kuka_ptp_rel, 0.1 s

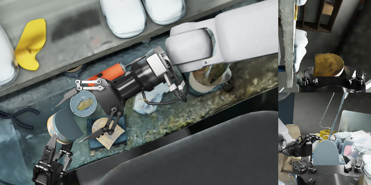R joints -147 -35 85 124 56 22 -20, 243 103 301, -17 97 -18, 96 20 17, 87. L joints 127 -57 -34 -127 -102 24 51, 231 121 296, 72 -61 33, -18 29 94, 82. Camera 118 -4 1024, 18 -7 -98, -36 -93 0

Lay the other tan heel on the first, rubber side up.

R: PTP_REL {A1 -0.12, A2 -0.34, A3 0.08, A4 -0.01, A5 -0.01, A6 -0.11, A7 0.33}
R: GRIP(87.8)
L: GRIP(64.9)
